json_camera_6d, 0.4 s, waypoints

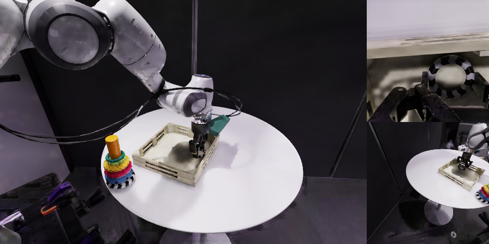R 69 136 827, 0 88 48, -52 41 -75, 62. Camera 528, -1 -88 -48
{"arm": {"position": [0.069, 0.136, 0.827], "rotation": [0.855, 0.243, -0.459, -0.519, 0.409, -0.751], "gripper": 0.062}}

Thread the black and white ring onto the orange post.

{"arm": {"position": [0.063, 0.128, 0.819], "rotation": [0.855, 0.247, -0.456, -0.519, 0.406, -0.752], "gripper": 0.041}}
